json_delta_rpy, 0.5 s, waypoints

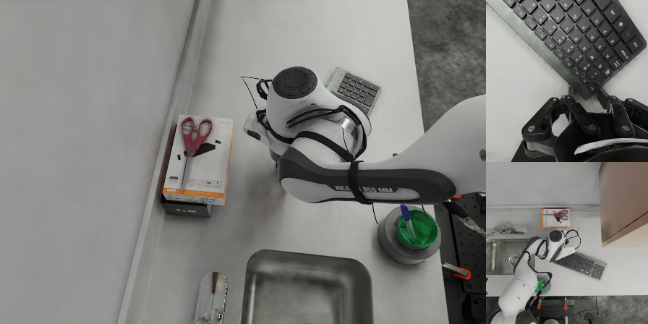R 593 -78 16, -4 -2 -100, -39 92 0, 44. Camera 648 303 809, 5 -45 -89, -100 -9 -1

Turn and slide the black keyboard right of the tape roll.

{"arm": {"position": {"x": -64.5, "y": -11.4, "z": 3.3}, "rotation": {"roll": -0.2, "pitch": 0.3, "yaw": 8.8}}}
